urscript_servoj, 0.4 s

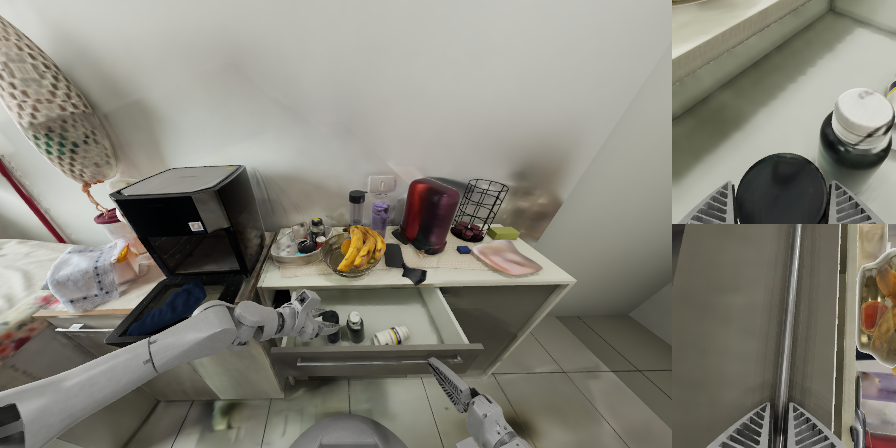R joints -107 -6 20 -109 -91 33 -26, 312 -239 -34, 91 33 -26, 25 9 97, 9. L joints 44 62 40 -125 -47 37 -1, 459 61 -49, 46 -54 -71, -76 -65 0, 64. Base. Camera 57 26 605, 85 1 -53, 0 -100 -2
servoj([-1.8711, -0.1056, 0.3565, -1.8960, -1.5838, 0.5754, -0.4605]) # right
rq_move(236) # right
servoj([0.7724, 1.0794, 0.6925, -2.1733, -0.8278, 0.6533, -0.0147]) # left
rq_move(119) # left
set_base([0.000, 0.000, 0.0000])

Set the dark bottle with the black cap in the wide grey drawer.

rq_move(255) # right
servoj([0.7748, 1.0794, 0.6925, -2.1753, -0.8276, 0.6526, -0.0138]) # left
rq_move(85) # left
set_base([0.000, 0.000, -0.0002])
